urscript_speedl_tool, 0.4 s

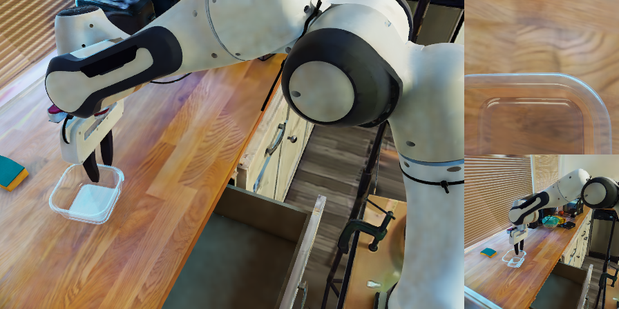R -275 693 563, -5 97 -24, 21 24 95, 53. Camera 928, 0 75 66, 100 0 0

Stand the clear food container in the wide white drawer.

speedl(in_tool([0.000, 0.001, 0.001, 0.00, 0.00, -0.01]), a=5)
rq_move(109)
